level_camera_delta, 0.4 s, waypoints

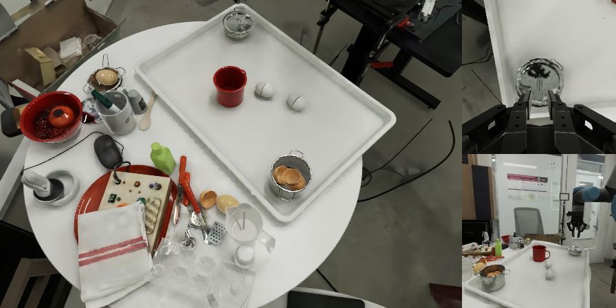R 22 589 821, 1 100 -1, -81 0 -59, 22. Camera 739, -1 89 45, 100 1 0

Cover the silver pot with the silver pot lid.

R498575503500500500508
